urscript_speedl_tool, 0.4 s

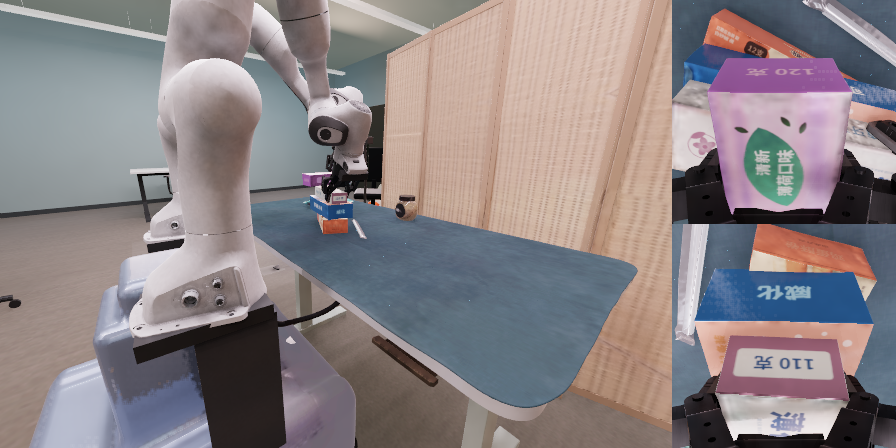R 1 170 956, -21 86 46, -91 0 -41, 57. L -5 111 1049, -22 96 -16, 60 1 -80, 53. Camera 291, 0 27 96, 100 0 0

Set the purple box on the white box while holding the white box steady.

speedl(in_tool([0.000, 0.000, 0.000, 0.00, 0.00, 0.00]), a=5) # right
rq_move(203) # right
speedl(in_tool([0.005, 0.000, 0.019, -0.01, -0.01, 0.02]), a=5) # left
rq_move(16) # left
